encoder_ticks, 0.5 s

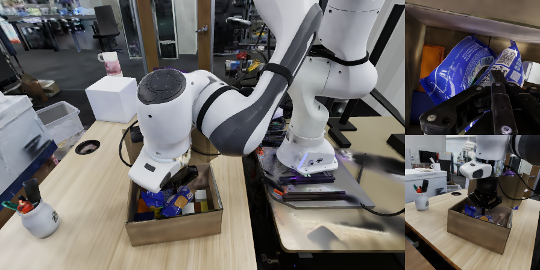R joints 68 10 -35 -131 -10 136 -65, 445 243 90, 5 -23 -97, -96 -29 2, 0. Camera 370 591 537, 0 -80 -60, -100 0 0
2823,2158,1648,555,1929,3592,1311,0

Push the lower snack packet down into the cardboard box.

2830,2139,1652,538,1930,3602,1328,0
